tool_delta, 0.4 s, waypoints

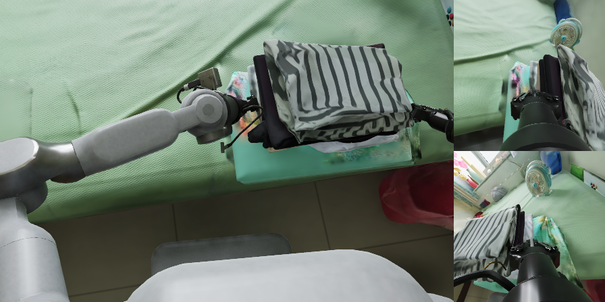R 446 967 423, -47 64 60, 85 52 11, 9. L 77 964 416, 43 80 41, 85 -51 11, 10. Camera 1152, 0 96 29, 100 0 0

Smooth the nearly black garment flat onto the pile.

R491512507499499501491 L486497511500498501490
